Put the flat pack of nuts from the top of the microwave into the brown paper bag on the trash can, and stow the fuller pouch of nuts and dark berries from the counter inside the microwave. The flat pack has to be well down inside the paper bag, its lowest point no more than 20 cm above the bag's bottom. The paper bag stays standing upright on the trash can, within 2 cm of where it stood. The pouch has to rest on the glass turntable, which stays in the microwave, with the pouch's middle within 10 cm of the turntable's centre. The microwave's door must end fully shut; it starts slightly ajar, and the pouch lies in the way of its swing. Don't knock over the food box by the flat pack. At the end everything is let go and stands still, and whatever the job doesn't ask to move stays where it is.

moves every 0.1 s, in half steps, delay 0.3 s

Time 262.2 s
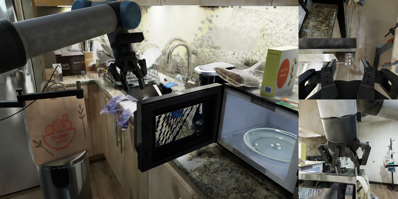C520 R492567442530585456416500445048

R504452502500500500516
R505450501
R505450501
R505450501
R505454501
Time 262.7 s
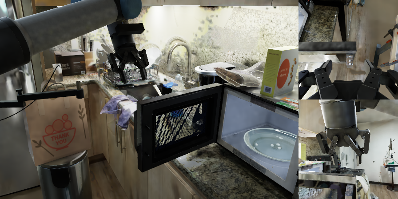C520 R492560442529585456417500445064

R505466501
R504478500
R504486500
R503492498
R502496499
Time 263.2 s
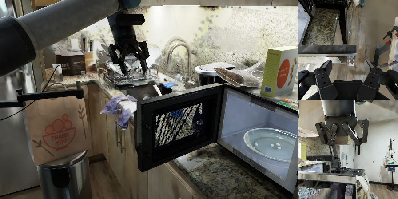C520 R493553443530585456417501445064

hold
hold
hold
hold
hold
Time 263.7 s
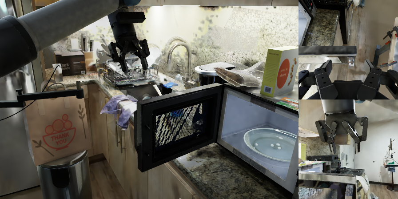C520 R493552443530585456417501445064

hold
R503502501
R508506507504502500500
R520514514509504499500
R532522523518506499500
R547532533524506498500
R562540543532508495500
R577546550538508494500
R592548555543508491500
R604548560549508488500
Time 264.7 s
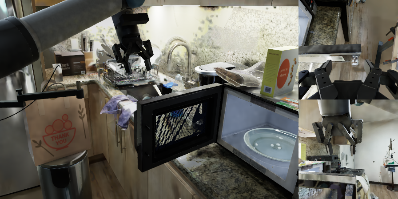C520 R496554445529587461415504447064

R617544562552506486500
R626538561557506483500
R635530558560504479500
R639522553560502477500
R643510547561500474500
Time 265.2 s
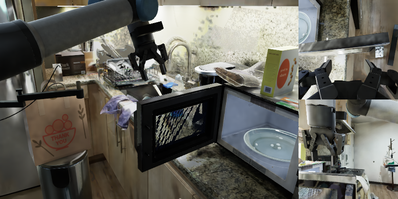C520 R511561454532593480414520453064

R642500538561498469500
R641488527559496466500
R635478517558494464500
R627468507556494461500
R616462497552492458500
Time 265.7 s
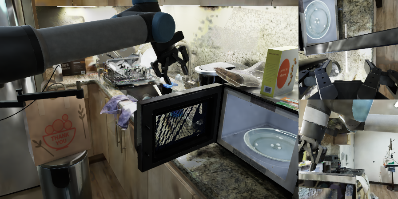C520 R532565462543590509417543465064

R604456488548492459500
R592452479543490459500
R579450473539490459500
R565450469534490459500
R553452467529492462500
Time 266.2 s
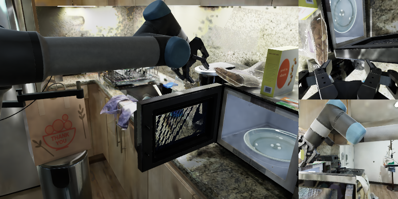C520 R552561464559573534429567478064

R539454468524492465500
R530460471520494470500
R520466475515494475500
R512476481511496482500
R504482486507498489500
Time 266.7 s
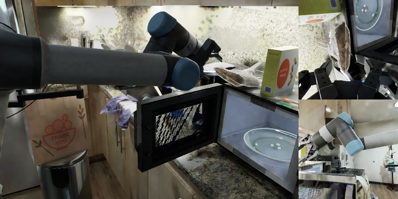C520 R562554460569553548445583488064

R499488491503498494500
R497492495
R496494498
R496496498
R496496498
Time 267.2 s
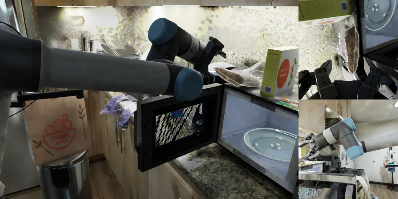C520 R565551457573545552452588492064

R497498499
hold
hold
hold
hold
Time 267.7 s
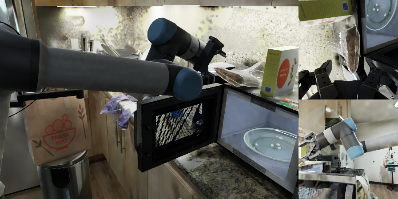C520 R564550457573544553453588491064

R508508507
R516514512
R523522516501498502500
R529526522
R533528525499496503500
R536530526
R536530526
R536532526
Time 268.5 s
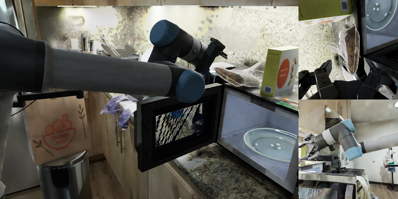C520 R566552458572544553453588491064

R528526521
R528524521
R525522520
R525520520498498501500
R525520520
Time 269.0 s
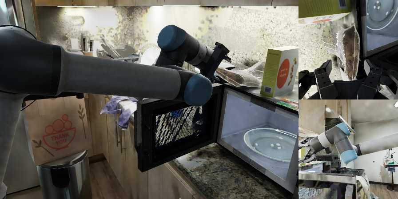C520 R571556461571545554452587490064

R524518521
R523518519
R520518518
R519516517
R516516516
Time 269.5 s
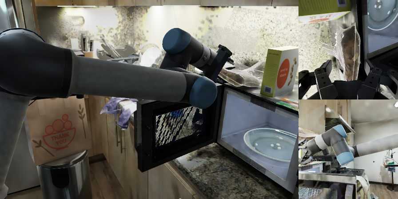C520 R574559464571545554452587490064

R515514514
R514514513
R514512513
R511512512
R511510512
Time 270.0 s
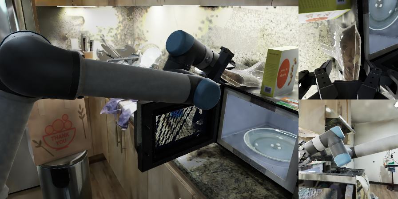C520 R577560466571545554452587489064

R510510510
R509508508
R509508508
R509508508
R508508509
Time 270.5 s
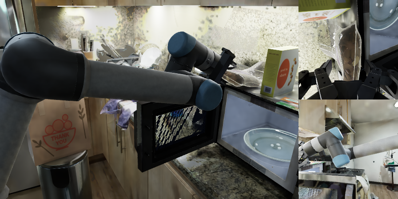C520 R578562467571546554452587489064

R508508509
R508508509
R508508509
R509508508
R509508508
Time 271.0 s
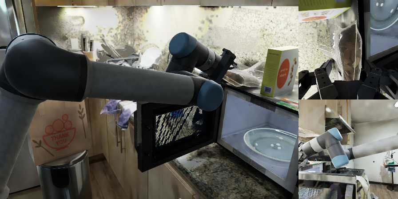C520 R579562467571546554452587489064

R508508507
R507508508
R506506506
R503506505
R503504505
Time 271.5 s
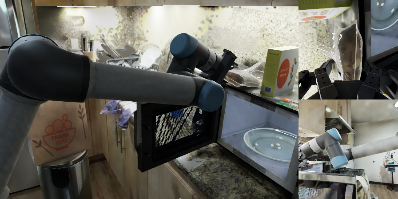C520 R580563468571546554452587489064

R503504505
R502504503
R502504503
hold
hold
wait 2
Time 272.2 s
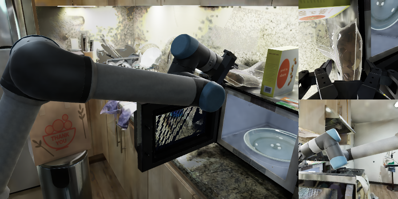C520 R580563469571546554452587489064

hold
R499498498500500500460
R499498498500500500460
R499498498500500500460
hold
R499498498500500500460
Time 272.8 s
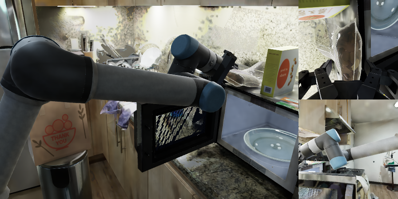C520 R581564469571546554452587489064

R499498498500500500460
R499498498500500500460
R499498498500500500460
R499498498500500500460
hold
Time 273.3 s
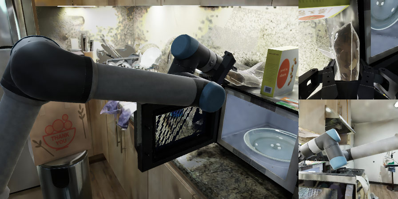C520 R581564469571546554452587489042

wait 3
R494490497
R486482492
R480474489
R476468486
R472464484
R472462484
R472464484
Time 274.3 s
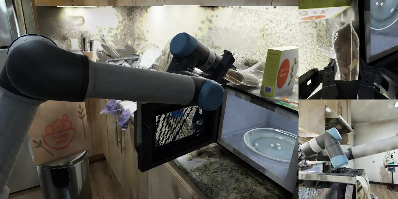C520 R579562468571546554452587489042

R480472489
R486480492
R493488495
R496494498
R497496499
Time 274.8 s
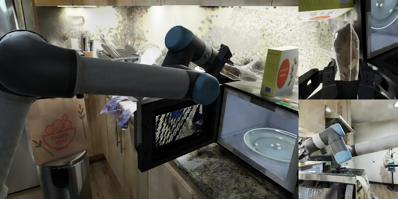C520 R575557466571546554452587489041

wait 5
R490500494
R481500488
R471498482
R464498477
R462498474
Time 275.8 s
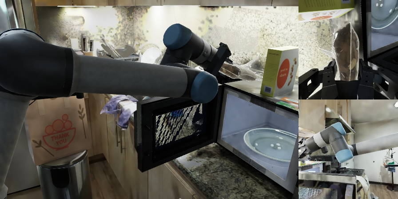C520 R574556465571546554452587489041

R459498473
R459498473
R459498473
R469498479
R469498479
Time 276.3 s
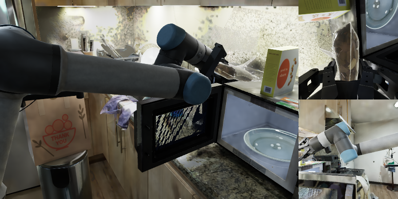C520 R569556462571546554452587489041

R469498479
R465498476
R462500474
R461500472
R459500473
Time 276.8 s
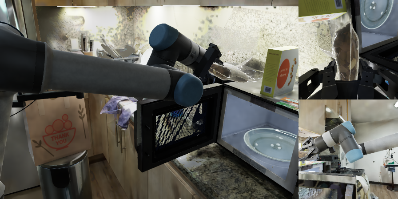C520 R563556458571546554452587489041

R459498473
R459498473
R469498479
R469500479
R469500479
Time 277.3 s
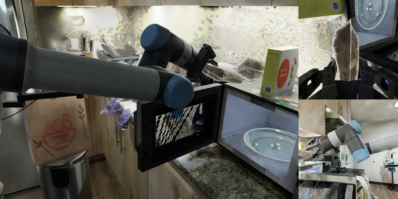C520 R557555455571546554452587489041

R465500476
R463500475
R462498474
R459498473
R459498473
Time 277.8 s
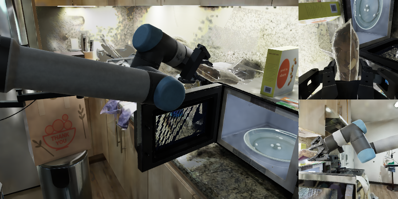C520 R552555451571546554452587489041

R459500473
R469500479
R473502477
R473504474
R473506469
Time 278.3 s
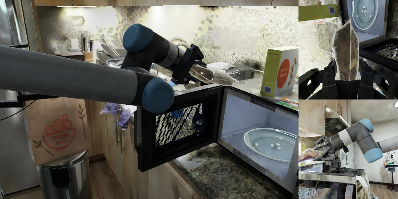C520 R546555447571546554452587489041

R471508466502502499490
R469510462
R469510462
R469510462500504500490
R474510467
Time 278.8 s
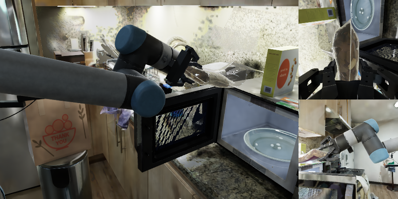C520 R542555443571546554452587490041

R484514465500504500490
R495518464501506497490
R503522461501506497490
R507526461501508497490
R511528459501508497490
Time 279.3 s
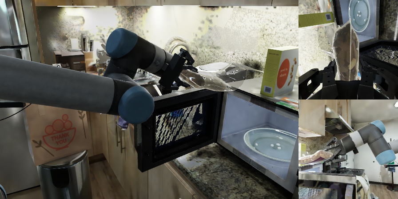C520 R537557438572545553452587491041

R512528461502508499490
R514528460502508499490
R514528460502508499490
R514530460502508499490
R515532461502508499490
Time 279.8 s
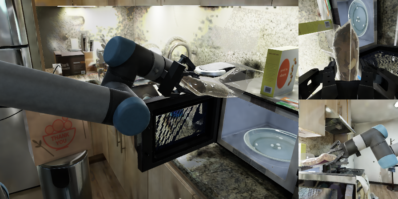C520 R538560432574544551453588493041

R514534464502508499490
R514536464502508499490
R515538466500508500490
R517540465500508500490
R517540465500508500490
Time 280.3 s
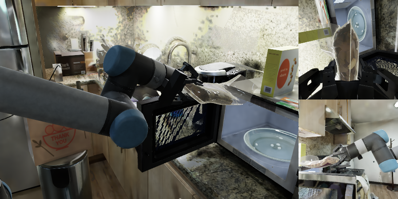C520 R540564426577543548454588495041

R517540465500508500490
R515544470500506500490
R515548478
R513550483
R511554487500504500490
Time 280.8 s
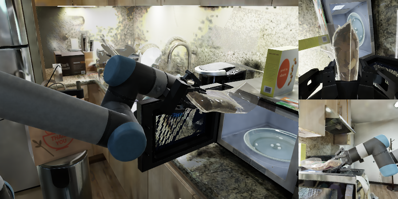C520 R542569421579542545454589497041

R510554490
R510556490
R510556490
R510554490500504500490
R510554494
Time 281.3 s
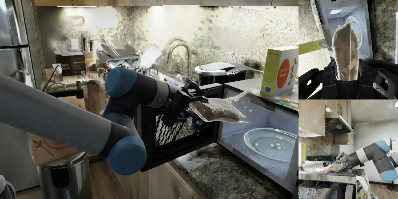C520 R543576419580542544455589498041

R510554497
R509556499
R507556500
R506558503
R505558504
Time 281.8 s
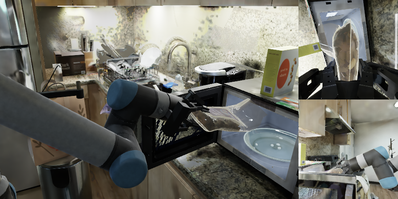C520 R545583418581541542455589499040

R505558504
R505558504
R505546504
R507544505
R511544507
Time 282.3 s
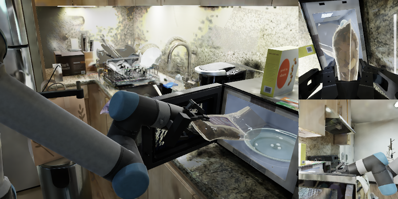C520 R545590418581541542455589499040

R515546510
R516550512
R518550511
R519550512
R519550512
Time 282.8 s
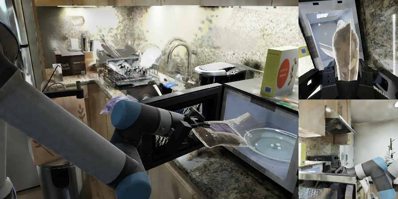C520 R547596418581541542455589499040

R519548512
R525542515
R531536517
R536532518
R540528521
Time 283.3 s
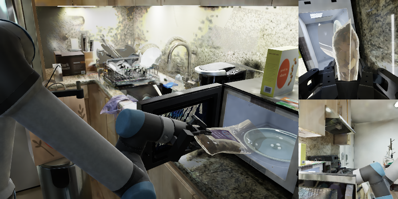C520 R549603420581542542455589499040

R541528523
R541526523
R542526524
R541526523
R544520523
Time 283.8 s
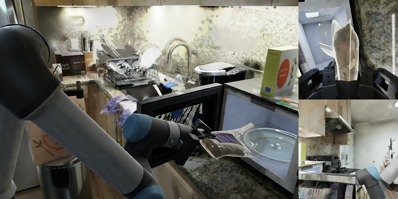C520 R554608422581542542455589499040

R544516523
R545512525
R546510524
R546510524
R546510524
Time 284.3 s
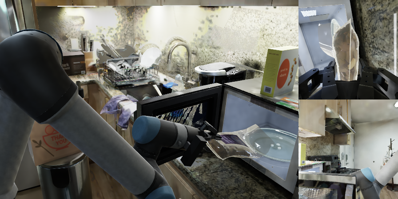C520 R560610426581541542455589499040

R546510524
R547510526
R535508521
R535508521
R537508520
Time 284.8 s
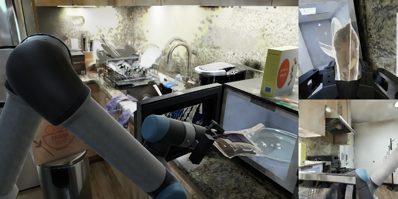C520 R566611429581541542455589499040

R541510523
R544510523
R545510525
R546510524
R546508524
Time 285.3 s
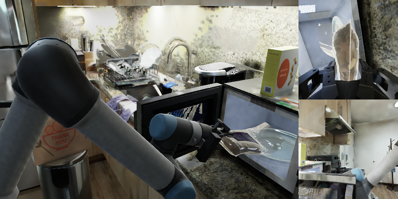C520 R572611432581541542455589499040

R546508524
R535508521
R535508521
R537510520
R541510523
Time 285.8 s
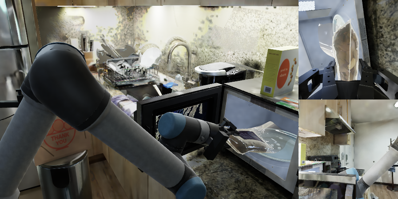C520 R578612435581541542455589499040

R544510523
R545510525
R546510524
R546510524
R546510524
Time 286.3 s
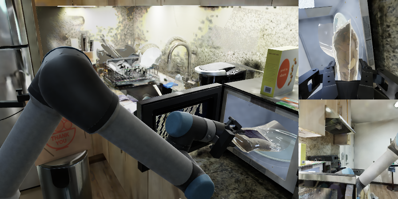C520 R584612438581541542455589499040

R536510518
R535510521
R537510520
R541510523
R544510523
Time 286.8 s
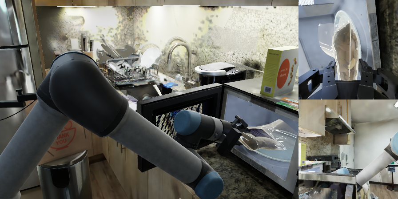C520 R590613441581541542455589499040

R545510525
R545510525
R545510525
R544510523
R534510519
